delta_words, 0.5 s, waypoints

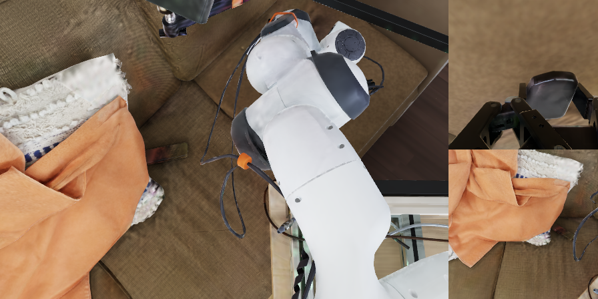R 244 1225 712, -7 93 37, -97 2 -22, 54. Camera 1424, 0 93 36, 100 0 0

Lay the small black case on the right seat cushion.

R right 7 down 30 away 5 tipaway 1 tipleft 1 close 40
